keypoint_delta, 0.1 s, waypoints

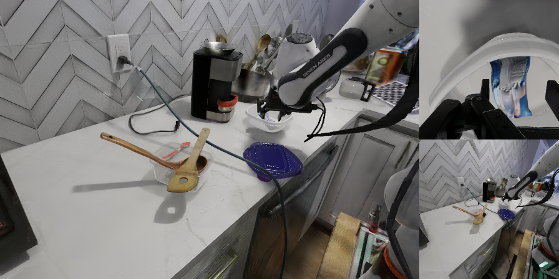R 264 420 880, 3 91 41, -100 1 4, 58. Camera 465, 3 52 85, 100 -7 0

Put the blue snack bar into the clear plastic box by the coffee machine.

R500468499502501499493499501
